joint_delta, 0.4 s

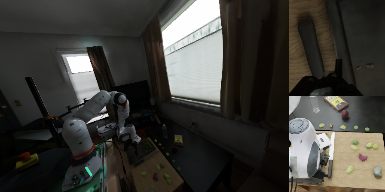R joints 19 58 6 -136 20 195 15, 352 139 97, -1 -1 -100, 21 98 -1, 54. Camera 255 -620 885, 37 90 -22, 89 -41 -18

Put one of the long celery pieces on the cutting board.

R244515524454464560506499
